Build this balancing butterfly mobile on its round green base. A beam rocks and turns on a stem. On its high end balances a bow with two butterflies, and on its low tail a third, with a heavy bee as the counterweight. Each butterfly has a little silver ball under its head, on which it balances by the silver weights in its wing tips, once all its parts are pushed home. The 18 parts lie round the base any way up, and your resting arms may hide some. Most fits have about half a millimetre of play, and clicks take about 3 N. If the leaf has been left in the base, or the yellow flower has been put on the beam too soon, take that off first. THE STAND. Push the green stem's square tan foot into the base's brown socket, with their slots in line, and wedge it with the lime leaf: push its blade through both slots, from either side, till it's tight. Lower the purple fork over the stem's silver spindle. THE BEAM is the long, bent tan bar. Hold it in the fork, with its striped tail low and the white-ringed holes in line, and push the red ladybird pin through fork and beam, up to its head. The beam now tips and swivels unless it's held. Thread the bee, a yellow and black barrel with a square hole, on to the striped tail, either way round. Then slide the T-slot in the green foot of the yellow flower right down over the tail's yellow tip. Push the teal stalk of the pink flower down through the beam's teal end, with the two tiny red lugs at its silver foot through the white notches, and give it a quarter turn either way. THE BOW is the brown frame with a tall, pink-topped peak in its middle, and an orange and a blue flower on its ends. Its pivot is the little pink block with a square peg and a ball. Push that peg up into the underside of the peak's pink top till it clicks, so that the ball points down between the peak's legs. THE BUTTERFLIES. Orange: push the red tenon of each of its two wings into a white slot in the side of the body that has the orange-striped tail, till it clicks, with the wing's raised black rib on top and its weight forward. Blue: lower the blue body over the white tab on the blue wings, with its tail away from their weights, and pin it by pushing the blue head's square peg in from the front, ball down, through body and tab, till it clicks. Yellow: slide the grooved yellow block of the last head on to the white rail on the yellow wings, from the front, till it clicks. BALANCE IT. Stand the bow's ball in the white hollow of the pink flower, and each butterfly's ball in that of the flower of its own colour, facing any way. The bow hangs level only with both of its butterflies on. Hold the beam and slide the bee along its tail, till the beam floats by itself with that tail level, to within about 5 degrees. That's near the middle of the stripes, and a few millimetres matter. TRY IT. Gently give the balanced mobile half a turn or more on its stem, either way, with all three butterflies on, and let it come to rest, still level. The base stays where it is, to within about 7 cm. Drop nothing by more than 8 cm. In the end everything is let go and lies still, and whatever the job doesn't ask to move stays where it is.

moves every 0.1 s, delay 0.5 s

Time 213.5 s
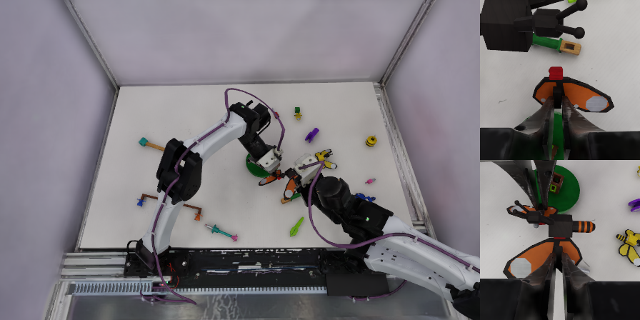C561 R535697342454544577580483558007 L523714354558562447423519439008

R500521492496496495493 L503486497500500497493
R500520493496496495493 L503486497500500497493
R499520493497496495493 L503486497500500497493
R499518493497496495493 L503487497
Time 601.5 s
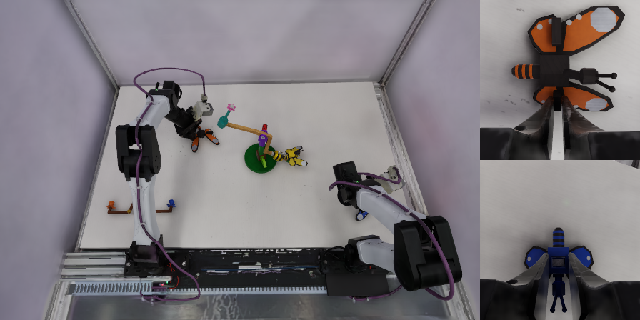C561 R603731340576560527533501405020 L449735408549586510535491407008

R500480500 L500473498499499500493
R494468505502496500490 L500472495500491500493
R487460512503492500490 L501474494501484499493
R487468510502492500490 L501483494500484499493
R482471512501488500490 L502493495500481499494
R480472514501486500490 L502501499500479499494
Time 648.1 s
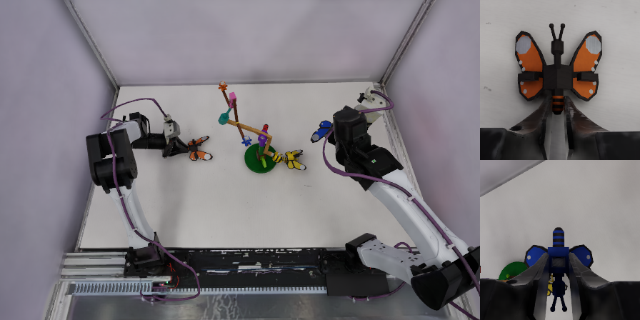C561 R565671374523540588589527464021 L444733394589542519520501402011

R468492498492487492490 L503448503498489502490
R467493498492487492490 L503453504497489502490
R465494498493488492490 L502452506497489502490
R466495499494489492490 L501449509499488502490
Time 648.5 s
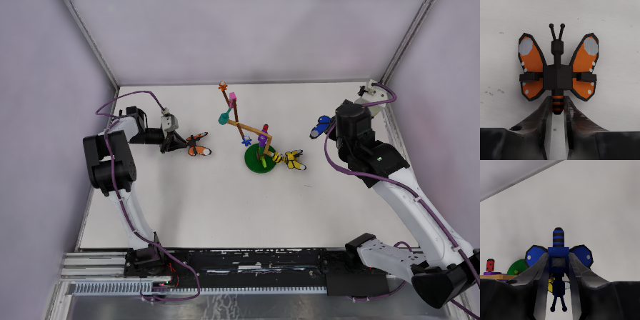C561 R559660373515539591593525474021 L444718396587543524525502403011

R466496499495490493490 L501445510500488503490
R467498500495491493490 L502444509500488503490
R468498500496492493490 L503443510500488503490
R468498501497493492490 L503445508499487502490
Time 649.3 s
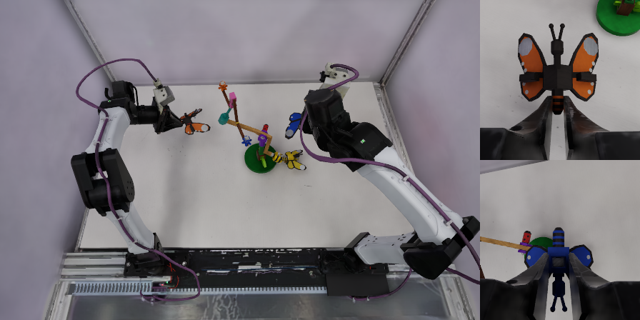C561 R538655373498545589598516494021 L446692399581546537541500409011

R469503501498495492490 L504451504499487503490
R476501502499496493490 L503461502499489502490
R476503502499496493490 L506466503499489502490
R477505501499497493490 L508472504497489502490
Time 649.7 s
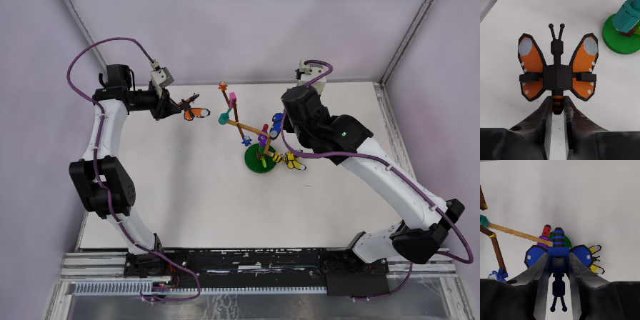C561 R525655373492547588599512502021 L447678402577547544550499413011

R473502502500496494490 L514471507499489502490
R470504501500496494490 L519474510500490502490
R474506501499496493490 L522489511498491501490
R477505502499497493490 L523498513497492501490
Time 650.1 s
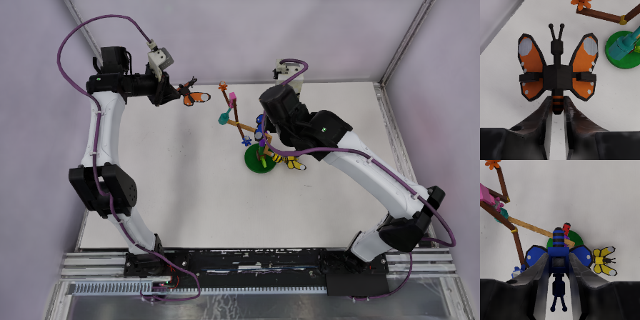C561 R515655373489549586599509508021 L449666403572548549556500417011

R479505502500497494490 L524502514498493501490
R482507502500498494490 L524502515499494501490
R489507501500499494490 L516500514501495501490
R494509502500500495490 L514499515503495501490
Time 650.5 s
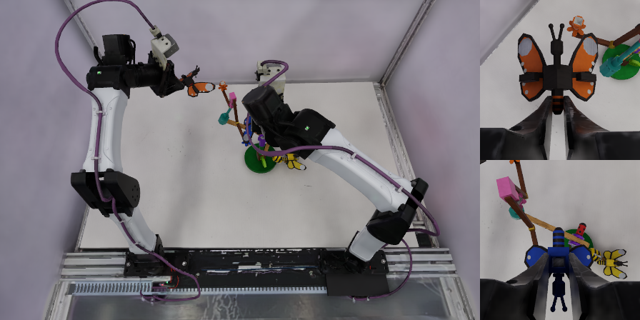C561 R506656373485550586599507513021 L456655403569548554561501420011

R498510502500500496490 L511499515504495501490
R500511502500501496490 L512499515505495501490
R500512502500501496490 L512499514505496500490
R500513502501501497490 L509501514505496500490
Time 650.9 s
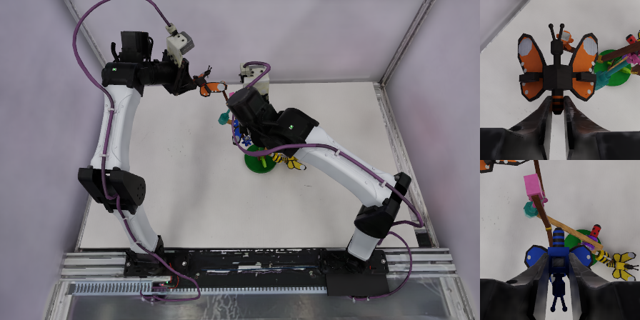C561 R498658373483551585598504517021 L465658404568552551562497421011

R500513502501501497490 L506505513504496500490
R500513502501501497490 L506506512504496501490
R501508501 L507504511504496500490
R501505501 L508500510505496500490
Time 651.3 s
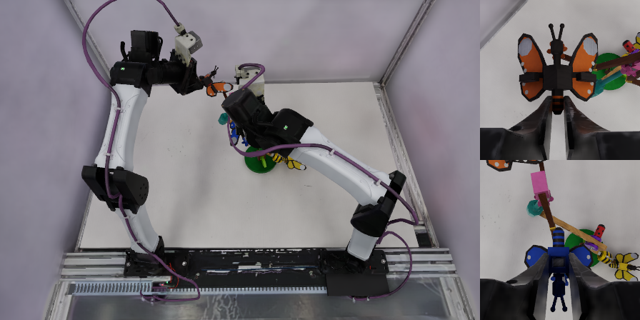C561 R498660373483551584598503517021 L469657404568552552562497422011

R502505500 L506499510506496500490
R503501500 L503496509506496500490
R503497500 L501493509506496500490
R504495500 L499489508507497500490
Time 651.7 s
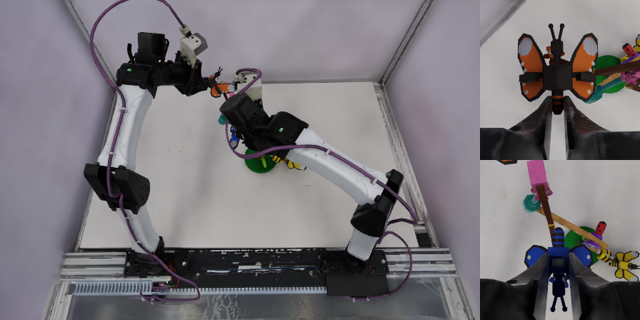C561 R497664374484552584598502517021 L471661405567553552563496422011

R504494499 L499489508507497500490
R504495499 L499489508507497500490
R505495499 L499489508507497500490
R504495499 L499489507506497500490
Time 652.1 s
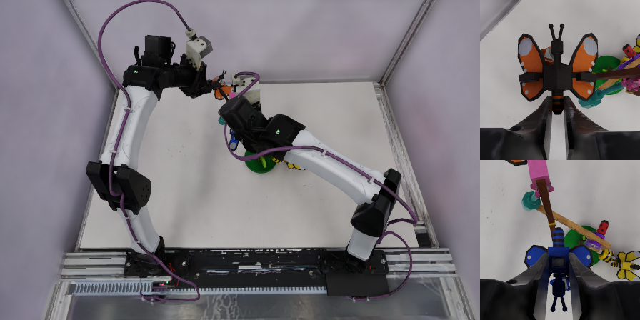C561 R497666374485553584598501517021 L473663405567554551563496423011

R504495499 L499491504505498499490
R503495499 L499492501504499499490
R502496499 L500494499
L500496500
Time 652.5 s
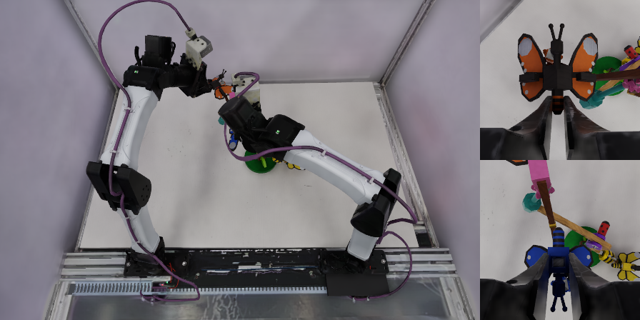C561 R497666374485552584599501517021 L473663406566553553564497423011

hold
R499503500 L500503500
R499503500 L500503500
R499503500 L500503500
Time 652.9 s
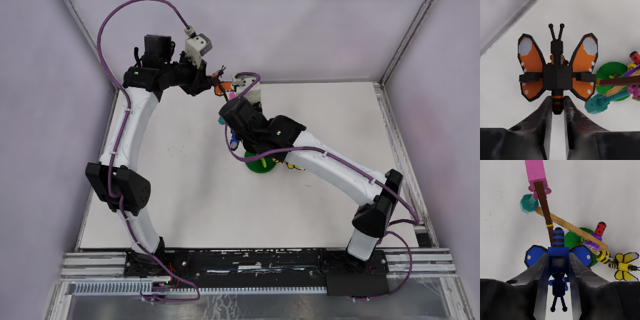C561 R498665374486551585599500516021 L473660407565550557565500424011

R499502500 L500503500
L500503500
L500503500
L500503500
L500503500
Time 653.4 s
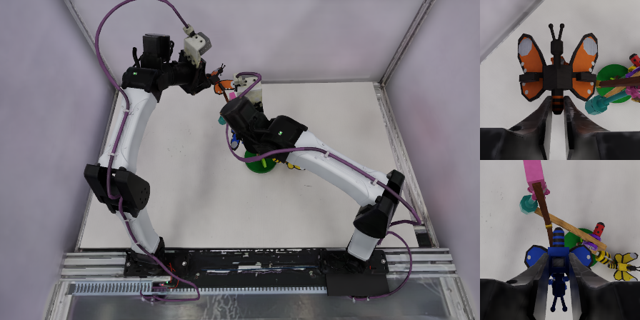C561 R498665374486551585599500516021 L473660407565550557565501424011

L500503500
L500503500
L500503500
L500503500
L500503500
R499504500 L501508500
R499506500 L501512500
R499506500 L501513500
R499504500 L502508500
R498501500 L502500501504500499490
R498501500 L502498501505500499490
R499501499 L502494500505500499490
R499502499 L502491499506500499490
R500502499 L502489499506500499490
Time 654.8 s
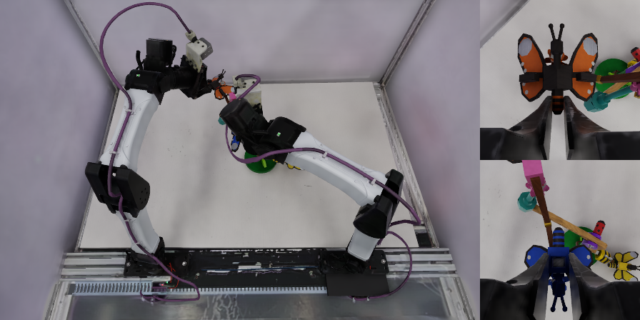C561 R498667374486551585599499516021 L473666407565553554565498424011

L502489499506500499490
R500497499 L501489499505500499490
R500495499 L501488498505500499490
R500495499 L501488498505500499490
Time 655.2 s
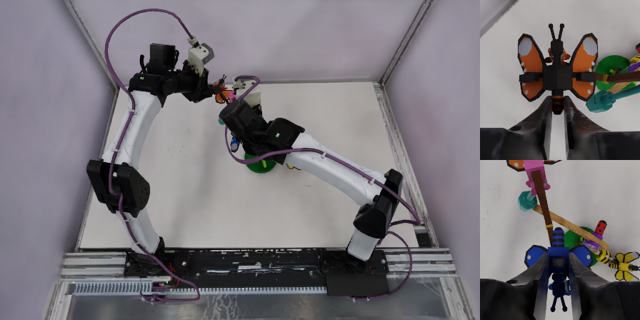C561 R497668374486552585599499516021 L473670407565554554565497424011

R501495499 L501488497505500499490
R501495499 L501487497504500499490
R501496499 L501487497504500499490
R501498500 L501490499503500499490
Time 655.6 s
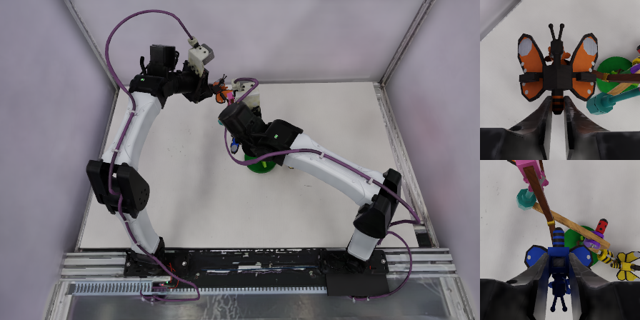C561 R497669374486552585599499517021 L473670407565553554565498424011

L501495501
hold
L500503501
L500503501
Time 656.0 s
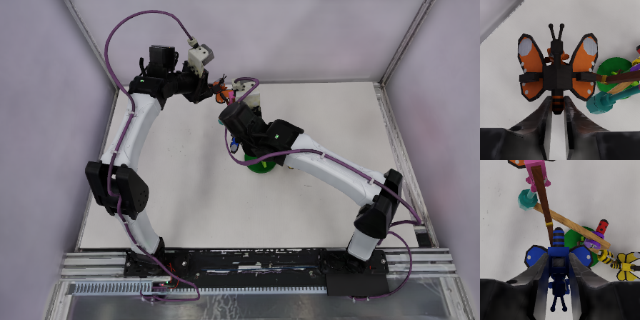C561 R497668374486551585599500517021 L473668407565551556565500424011

L500503501
L500503501
L500503501
L500503501
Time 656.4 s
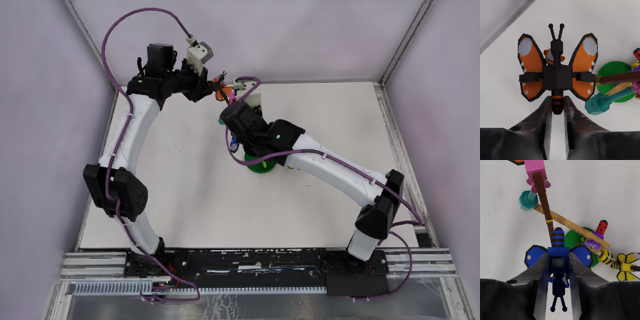C561 R497668374486551585599500517021 L473666407566550557565501424011

L500503501
L500503501
L500503501
L500503501
L500503501
L500503501
L500503501
L500503501
L500503501
L500503501
L499503501
R500501501 L499502502
R501502502 L498502502
R501503503 L497502503
R500505502 L497503502
R500506501 L498504501
R501504501 L499503501
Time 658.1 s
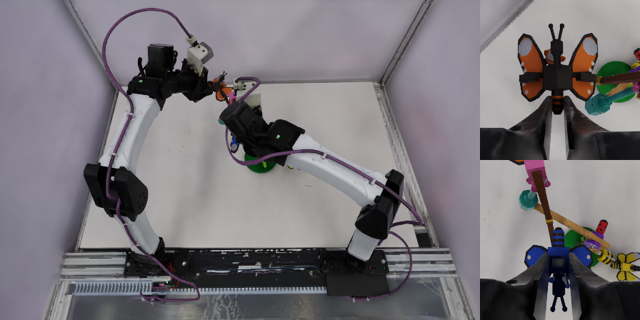C561 R497668374486551585599500517021 L473667407566550556565500424011

L499502501
R501496501
R502495501
R502495501
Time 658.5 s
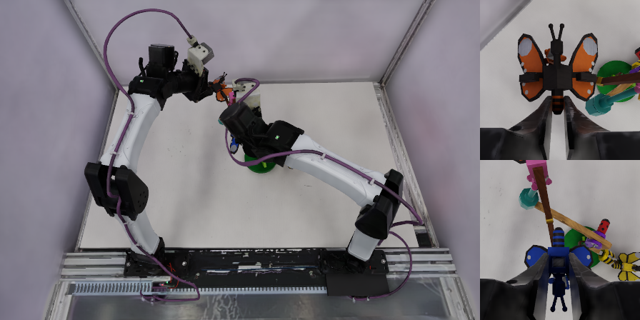C561 R497671374485551584599500517021 L473669407565551556565499424011

R502495501
R502496501
R501497501
R501498501
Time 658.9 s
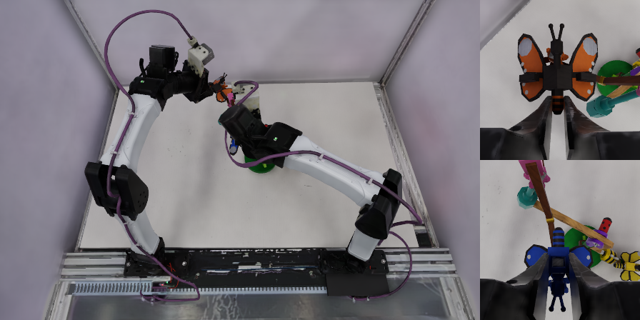C561 R497671374485552584599500517021 L473669407566551556565500424011

hold
hold
hold
hold
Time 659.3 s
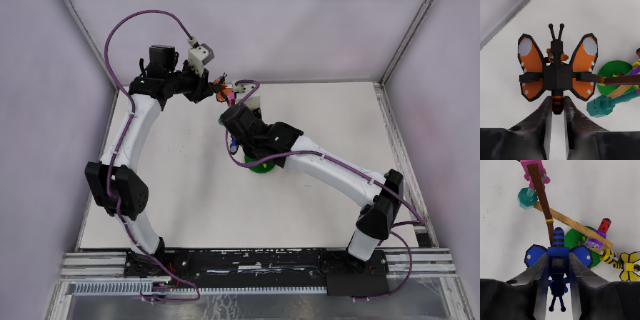C561 R497671374485551585599500517021 L473669407566551556565500424011

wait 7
R497500500 L498502500
R494501500 L496505500
R491502500 L494507501
R489503499 L493506501
R488506500 L493504501
R488511501 L493503501
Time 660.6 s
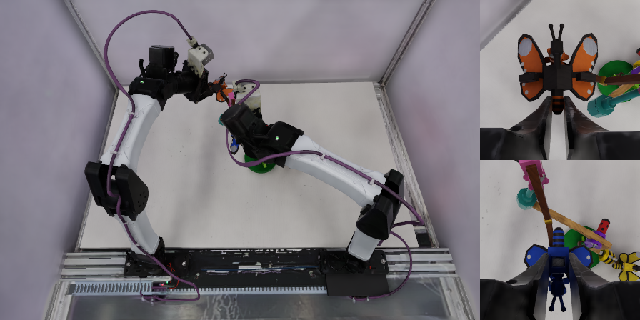C561 R497671374485551585599500517021 L473669408566550556565500424011

R486514501 L493503501
R485517502 L492501501
R484521502498500497490 L492499501
R484524501498500497490 L492498501
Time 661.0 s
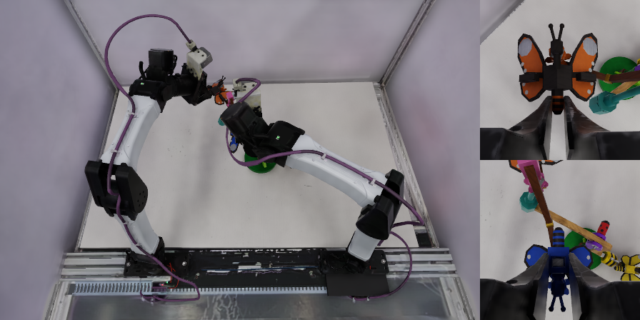C561 R497668374484550585599502517021 L471674408566551555565498424011

R484525501498500497490 L492498501
R484526500498500497490 L492499501
R484527500497500496490 L492500501
R484529500497500496490 L492500501
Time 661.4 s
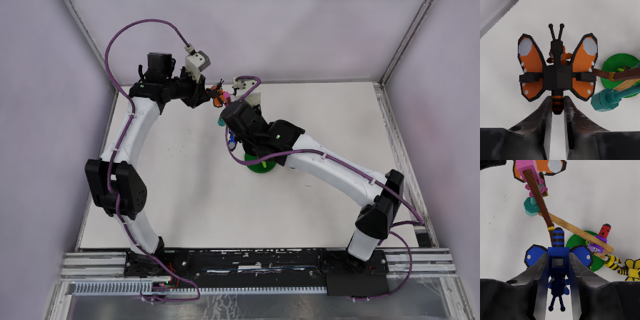C561 R496668375484549586598503517021 L470677408566551554564498424011

R484531500497501496490 L492501501
R484529500497501496490 L492501501
R486526500498501497490 L494499500
R489524499498501497490 L496497499
